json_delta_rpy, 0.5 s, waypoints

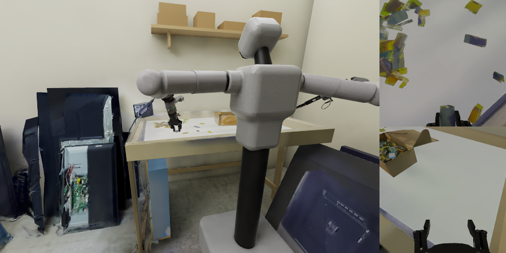R 257 -531 146, 71 39 -58, 48 -88 0, 70. L 309 364 21, 31 -23 -92, -58 -81 1, 29. Camera -667 509 314, 94 -22 -27, -23 -97 0

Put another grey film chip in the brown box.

{"left": {"position": {"x": 46.9, "y": -81.2, "z": 44.9}, "rotation": {"roll": -3.4, "pitch": -1.8, "yaw": -11.4}, "grip": 0.00}}
